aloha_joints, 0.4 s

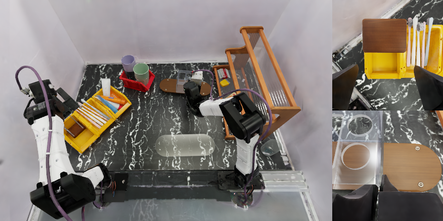R joints 32 116 61 31 36 16, 485 -119 67, 94 -12 -33, -13 -99 -1, 4. L joints 27 64 67 -52 -18 -20, 232 463 224, 44 55 -71, 79 -61 1, 89. Camera -123 11 849, 51 2 -86, 0 -100 -2
[0.464, 1.113, 1.162, -0.900, -0.307, -0.342, 0.99, 0.550, 2.032, 1.073, 0.534, 0.627, 0.277, 0.04]

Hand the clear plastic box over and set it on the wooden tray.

[0.489, 1.144, 1.131, -0.836, -0.297, -0.308, 1.00, 0.550, 2.031, 1.076, 0.517, 0.637, 0.279, 0.45]
